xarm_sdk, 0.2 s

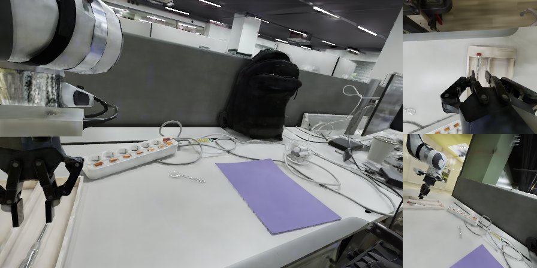R 389 405 87, -22 1 -97, 6 100 0, 36. Camera 77 324 361, 80 -48 -36, -45 -88 18
arm.set_servo_cartesian([388.7, 405.2, 87.0, -180.0, -12.9, 176.5])
arm.set_gripper_position(345)

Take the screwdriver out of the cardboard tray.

arm.set_servo_cartesian([370.7, 409.8, 52.8, -180.1, -13.1, 176.5])
arm.set_gripper_position(340)
